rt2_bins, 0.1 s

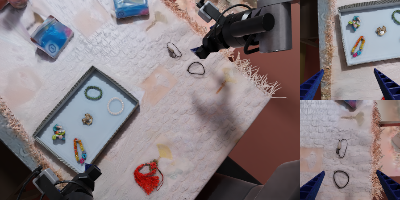R 391 -369 149, 54 0 -84, 0 -100 0, 103. L 409 226 145, 53 -5 -85, -8 -100 1, 102. Camera 284 27 861, 14 -17 -97, -76 -65 0

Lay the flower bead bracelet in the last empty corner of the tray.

1 128 128 128 128 128 128 0 128 128 128 128 128 128 1
